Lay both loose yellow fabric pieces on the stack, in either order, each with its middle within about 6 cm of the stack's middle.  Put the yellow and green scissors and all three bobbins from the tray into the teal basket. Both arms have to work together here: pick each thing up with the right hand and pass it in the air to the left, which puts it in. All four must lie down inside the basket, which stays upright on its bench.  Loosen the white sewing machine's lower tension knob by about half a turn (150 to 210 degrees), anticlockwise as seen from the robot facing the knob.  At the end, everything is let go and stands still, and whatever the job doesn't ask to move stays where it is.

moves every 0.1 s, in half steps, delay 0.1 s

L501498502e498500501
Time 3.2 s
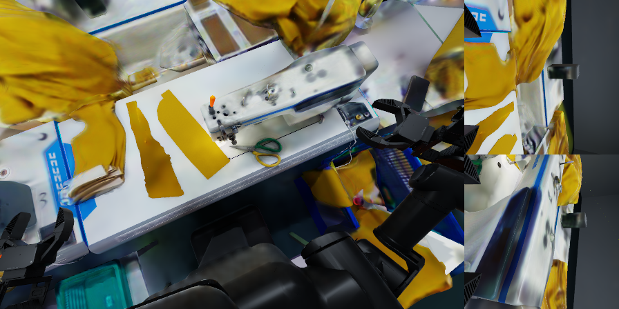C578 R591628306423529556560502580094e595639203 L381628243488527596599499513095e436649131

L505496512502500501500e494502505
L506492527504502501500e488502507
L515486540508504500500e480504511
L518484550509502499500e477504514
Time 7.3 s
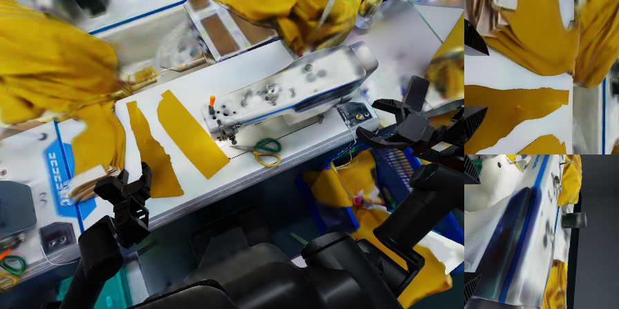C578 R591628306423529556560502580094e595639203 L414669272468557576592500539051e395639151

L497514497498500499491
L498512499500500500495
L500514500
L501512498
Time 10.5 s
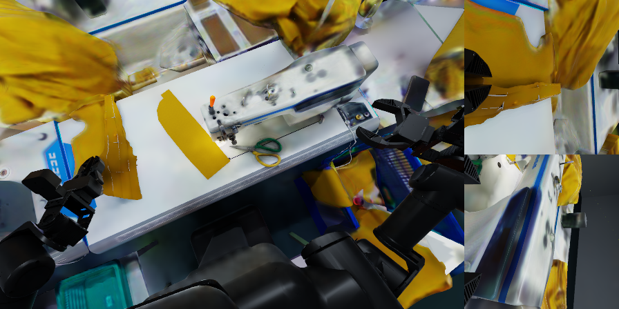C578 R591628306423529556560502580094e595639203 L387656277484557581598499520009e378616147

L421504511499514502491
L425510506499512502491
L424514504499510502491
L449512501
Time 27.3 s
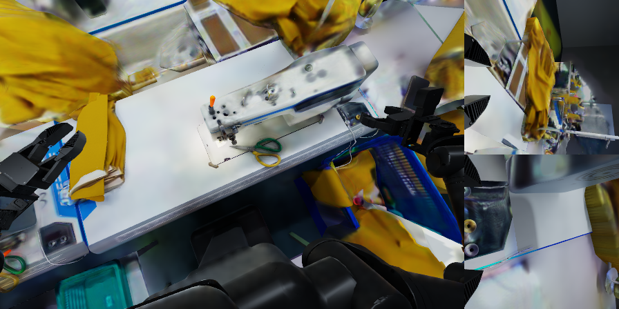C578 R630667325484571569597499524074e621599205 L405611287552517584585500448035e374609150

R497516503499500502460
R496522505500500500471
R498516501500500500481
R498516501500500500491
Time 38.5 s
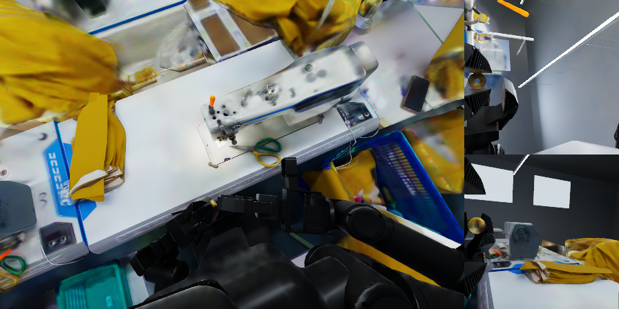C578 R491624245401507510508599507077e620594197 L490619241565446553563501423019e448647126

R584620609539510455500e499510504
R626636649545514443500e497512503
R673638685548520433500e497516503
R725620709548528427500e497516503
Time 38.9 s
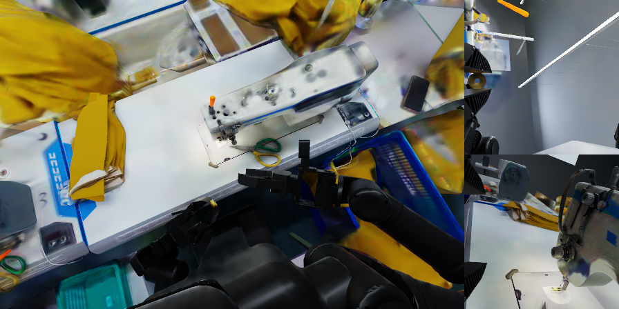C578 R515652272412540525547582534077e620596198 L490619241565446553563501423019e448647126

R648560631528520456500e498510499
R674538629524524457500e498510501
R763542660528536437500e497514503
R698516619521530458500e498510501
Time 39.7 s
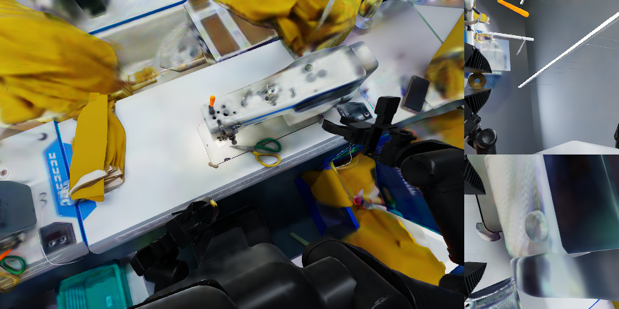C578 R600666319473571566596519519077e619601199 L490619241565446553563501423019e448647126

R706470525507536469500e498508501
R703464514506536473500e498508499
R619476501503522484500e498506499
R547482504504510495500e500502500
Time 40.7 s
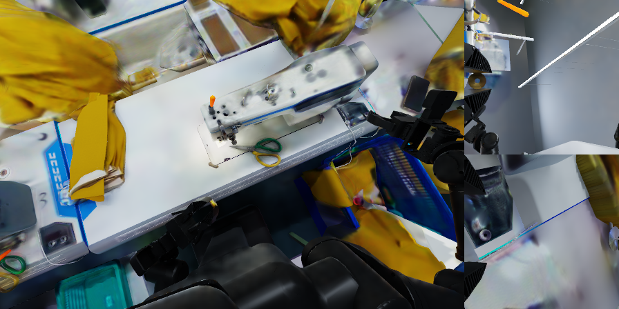C578 R635661321501571570600500498077e619602199 L490619241565446553563501423019e448646126

R501496502
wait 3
L496516499496498501490e498496493
L480562496482496505490e491484476
L458628487462492509490e479468452
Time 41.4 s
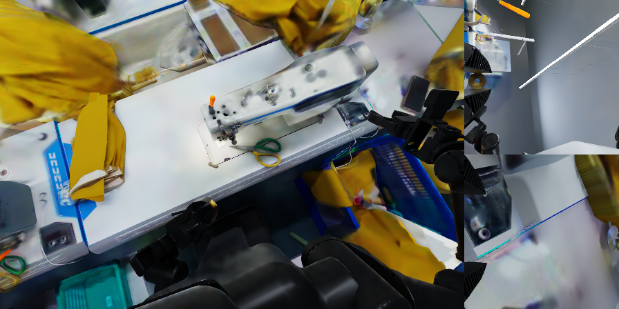C578 R636661321502571571600500498077e619602199 L489621241565447555564499423019e447645124

L431686466445488515490e469448432
L407728429433484519490e460430421
L379748383423482525490e451412416
L355748332420484528490e442394417
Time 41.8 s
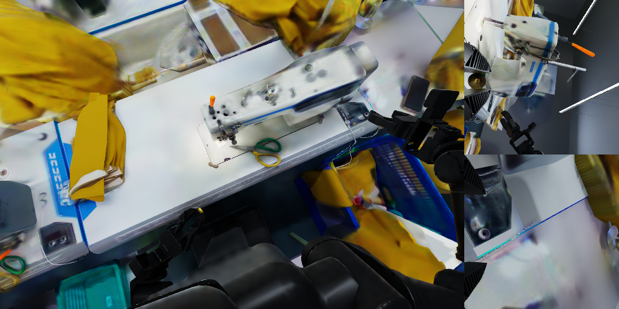C578 R636661321502571571600500498077e619602199 L470666228562488578574476437019e439633111

L407644386450490518490e464434453
L393624365452492521490e460428460
L343640303436490531490e440400457
L381602350453492523490e454426471
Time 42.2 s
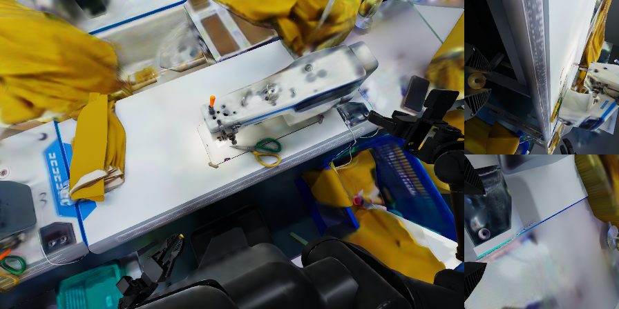C578 R636661321502571571600500498077e619602199 L443699196554532578584467456019e429616100

L382568353458496523490e455428482
L335562315449496530490e439410488
L301550290443496537490e426398496
L323518328452500533490e436414505
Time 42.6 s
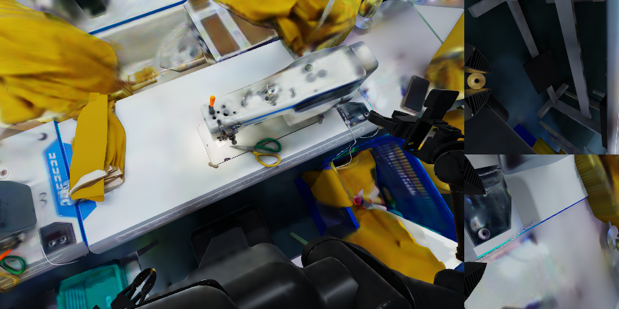C578 R636661321502571571600500498077e619602199 L412711162541566563591472469019e418599097

L351498371465502527490e446432513
L387490411475502520490e459454512
L434492448484502512490e476472509
L473498479494500505490e491488503
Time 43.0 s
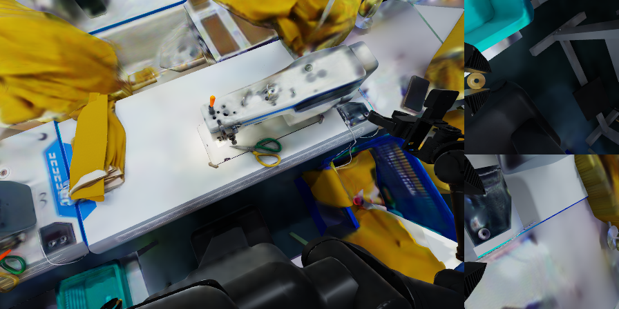C578 R636661321502571571600500498077e619602199 L389710143531582548594481472019e409588099

L494500494
hold
hold
hold
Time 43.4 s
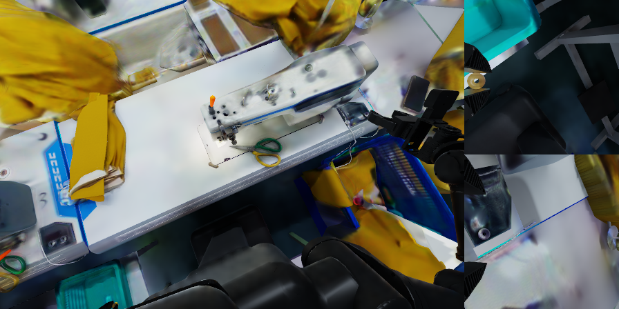C578 R636661321502571571600500498077e619602199 L388710142531582548594481472019e408588099

L489508503499494504490e504504499
L457528510499480510490e514522496
L423550518499460518490e527548494
L401568522497446522490e535570494
L403578524497440518490e539586502
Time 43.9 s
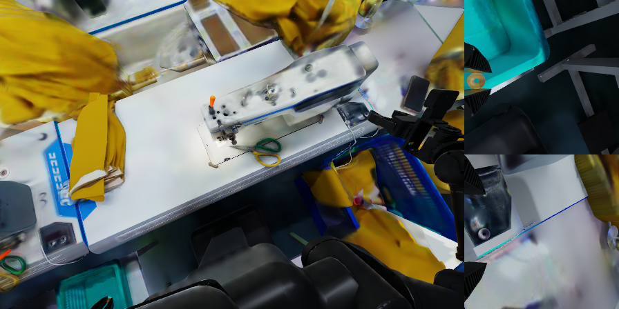C578 R636661321502571571600500498077e619602199 L373719144508586551600492498019e412596099

L412582527498438514490e536592511
L435576528499446510490e530588518
L463564526499458504490e523572520
L481542519500474500490e514546515
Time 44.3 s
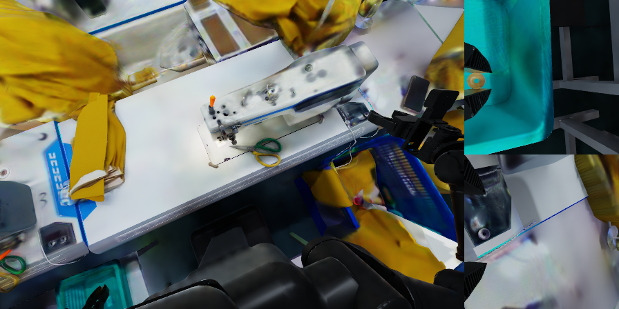C578 R636661321502571571600500498077e619602199 L359735148482587546593500536019e418611101

L495516511500490500490e506520508
L499504502
hold
hold
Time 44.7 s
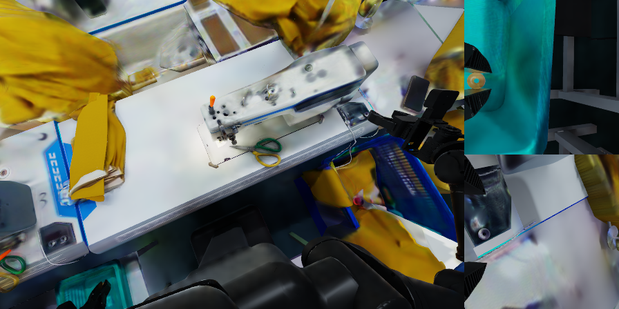C578 R636661321502571571600500498077e619602199 L358737150480587546592500540019e419615102

hold
R506510506499496496460
R511518512500492492460
R510528509498492493468
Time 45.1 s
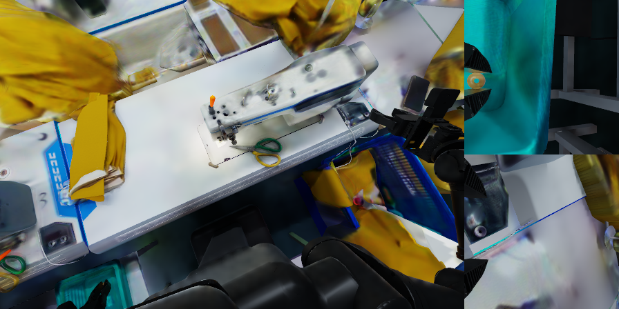C578 R637661323502570572600498499061e619602200 L358737150480587546592500540019e419615102

R510530507496492493486
R509528511497490491500
R508530509498492493500
R510530507498492493500
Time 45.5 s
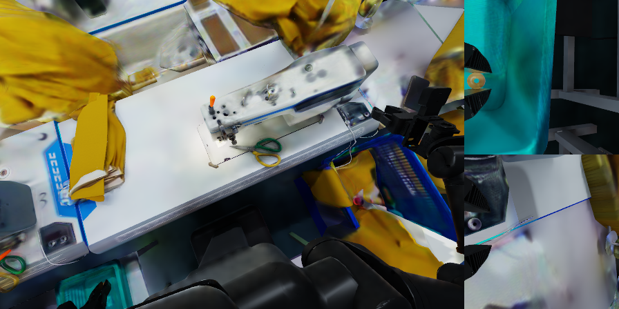C578 R639665326502570572599491506039e620601204 L359737150480587546592500540019e419615102

R512530508496492493500
R510528509498492493500
R510530507499492491500
R512532508497492491500
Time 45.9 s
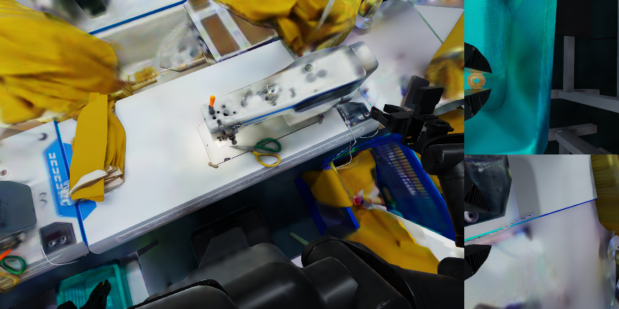C578 R642669329502570571598484512039e620600208 L359737150480587546592500540019e419615102

R509528511498492493500
R505526504499494498500
R501530496
R499526496
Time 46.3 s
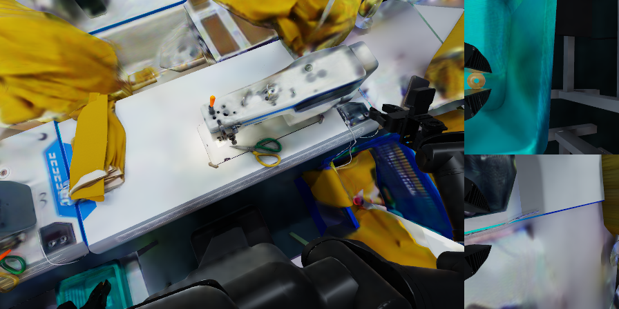C578 R644673331502570571597482516039e620601210 L359737150480587546592500540019e419615102

R497522495
R497518495
R499516496
R499512498
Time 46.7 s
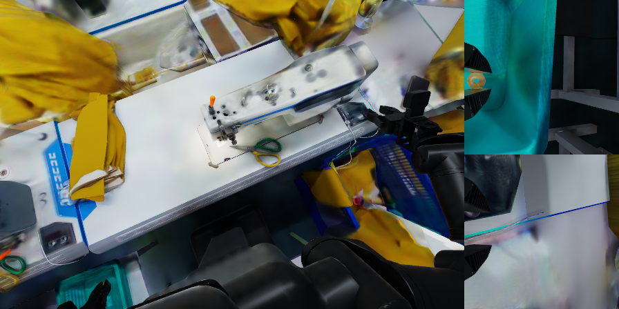C578 R643676331501570571597482516039e620601211 L359737150480587546592500540019e419615102

R499508498
R492506498
R486506498
R480506498
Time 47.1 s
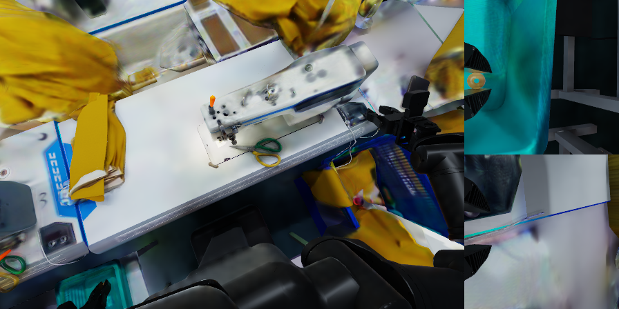C578 R642676331502570571597481516039e620602211 L359737150480587546592500540019e419615102

R480508496
R482508497
R482508497
R480508496
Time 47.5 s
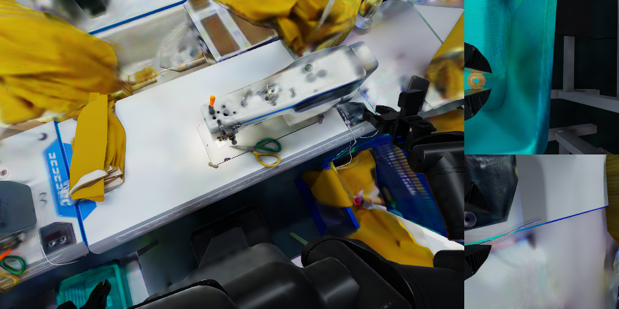C578 R640676332502570571597481516039e620602211 L359737150480587546592500540019e419615102

R480508496
R480508496
R480508496
R489498495
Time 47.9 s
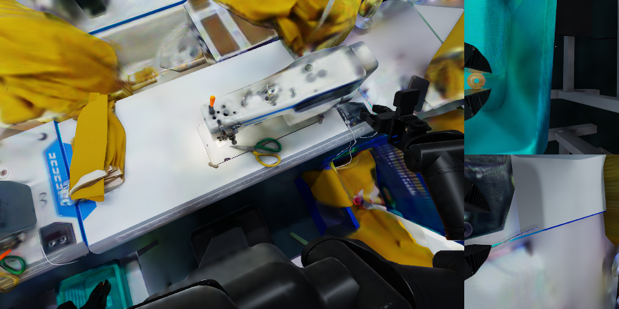C578 R636676332502570571597481516039e620602210 L359737150480587546592500540019e419615102

R495488494
R495476494499506510523
R489472495500512521523
R489470495501514525518
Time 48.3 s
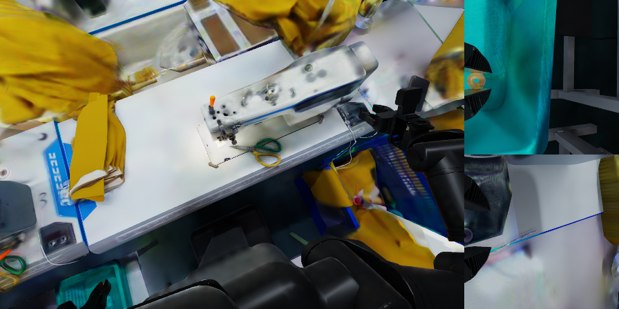C578 R634673331499571570599489512055e620602209 L359737150480587546592500540019e419615102

R489468495501514525507
R495480496500508513500
R500492500
hold
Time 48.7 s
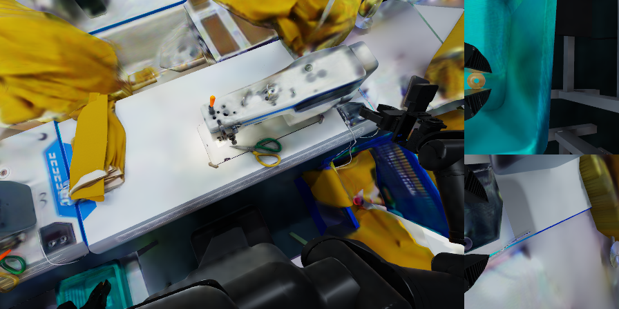C578 R632668330496571571600500507061e620603208 L359737150480587546592500540019e419615102

hold
hold
R511504499499498496477
R523508501501494490477
R525514499500492487482
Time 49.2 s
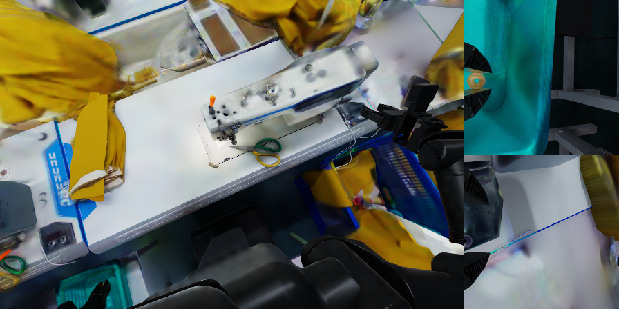C578 R635668331497570572600496508045e620602208 L359737150480587546592500540019e419615102

R525522495497494489493
R524520497497494489500
R524520497498492487500
R522520496498492487500
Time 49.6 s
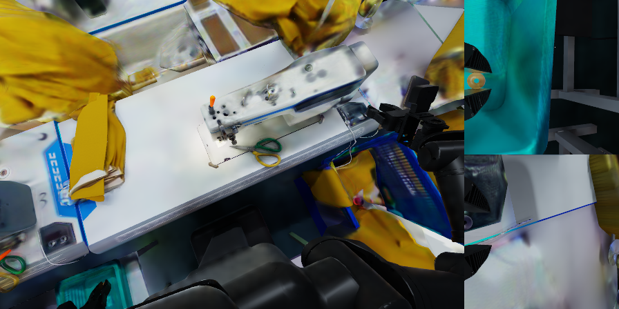C578 R640670331500570571598487513039e620601209 L359737150480587546592500540019e419615102

R525520495497494489500
R514524496498496493500
R504528495
R497526495
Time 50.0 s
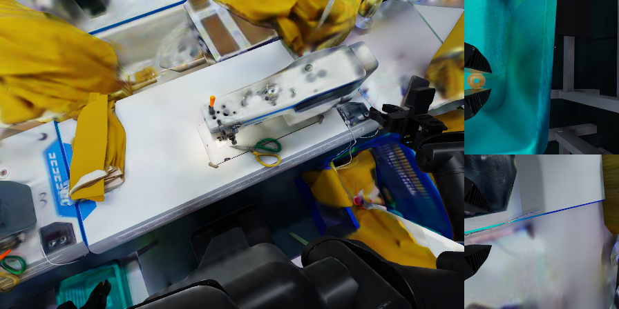C578 R644673331502570571597481516039e620601210 L359737150480587546592500540019e419615102

R499520498
R498518499
R499516498
R497510497
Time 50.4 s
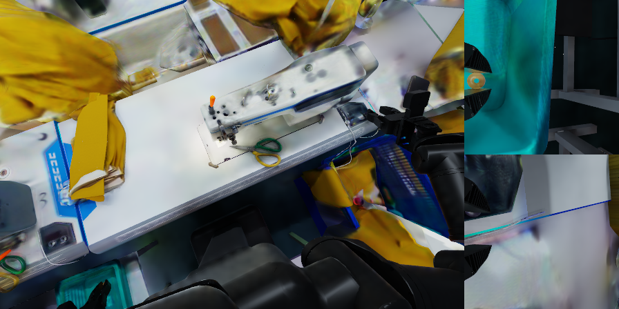C578 R644676331502570571597481516039e620602211 L359737150480587546592500540019e419615102

R499508498
R492508498
R484508499
R479508500
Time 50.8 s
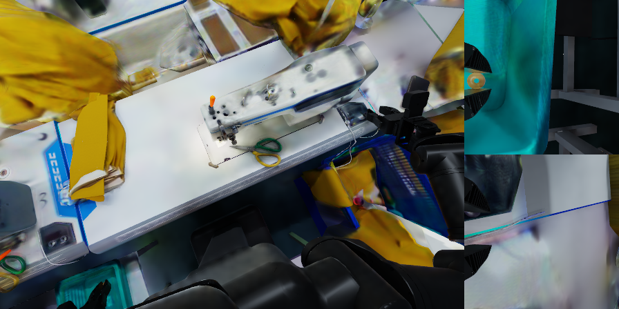C578 R643676331502570571597481516039e620602211 L359737150480587546592500540019e419615102

R480508498
R480508496
R480508496
R480508498
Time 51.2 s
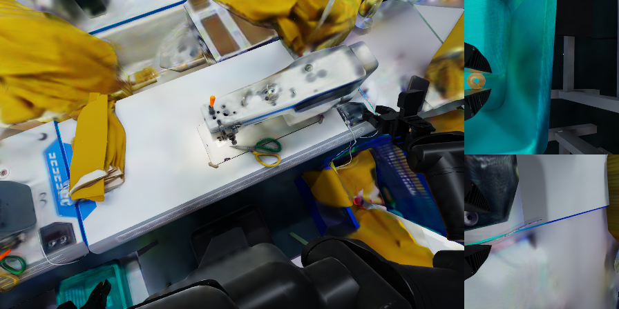C578 R639676331502570571597481516039e620602211 L359737150480587546592500540019e419615102

R480508498
R480506498
R482506499
R488496498
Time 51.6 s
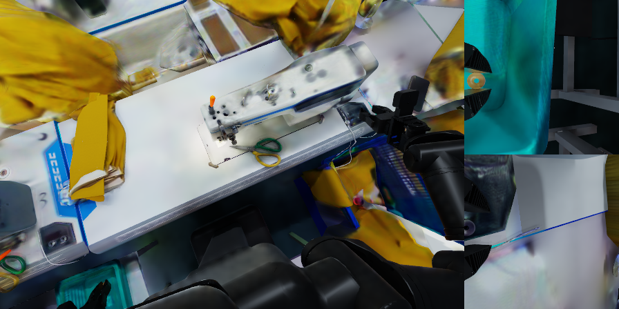C578 R636676332502570571597481516039e620602210 L359737150480587546592500540019e419615102

R495486496
R495474496501506511523
R489470495499512523523
R487468494499512525518
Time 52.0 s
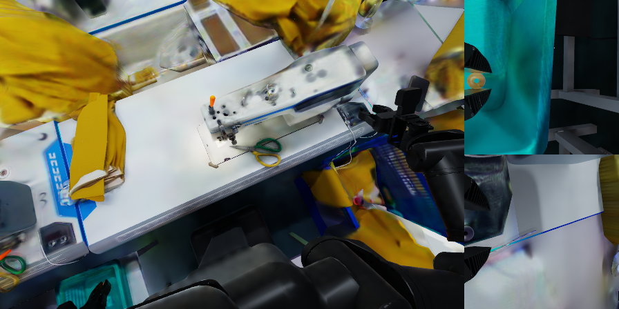C578 R634673330499571570599489512055e620602209 L359737150480587546592500540019e419615102

R488464498501512523507
R494480498502508513500
R500492500
hold
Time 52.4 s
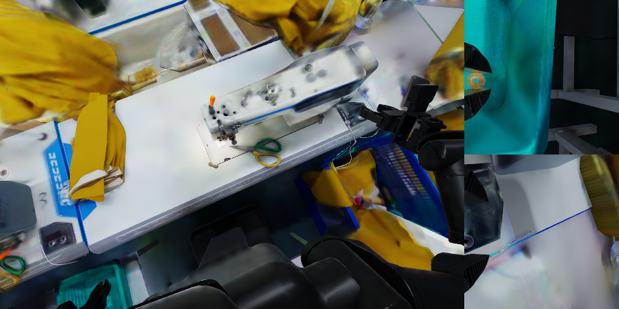C578 R632669330496571571600499506061e620603208 L359737150480587546592500540019e419615102

hold
hold
hold
R510504501499496496477
R520510502499494489477
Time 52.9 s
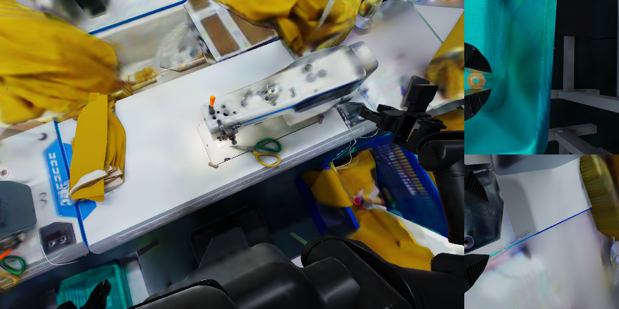C578 R633668330496570571600499507059e620603208 L359737150480587546592500540019e419615102

R525514501500494487482
R522520496497492489493
R522522496497492489500
R521520498498494487500
